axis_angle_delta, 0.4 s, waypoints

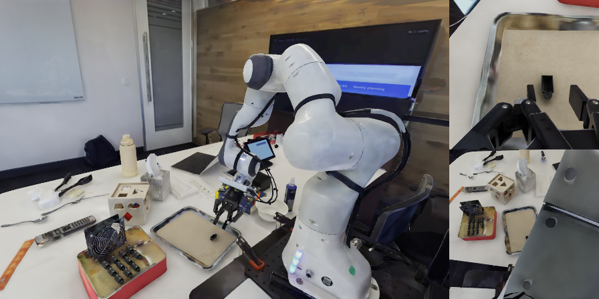R 386 -47 57, -14 76 -63, 98 20 2, 42. Camera -131 487 664, 65 -68 -35, -70 -71 6

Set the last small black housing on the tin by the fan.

position: 0.2 0.2 -1.0; rotation: 0.64 0.68 -0.36 1.9; gripper: 4.2
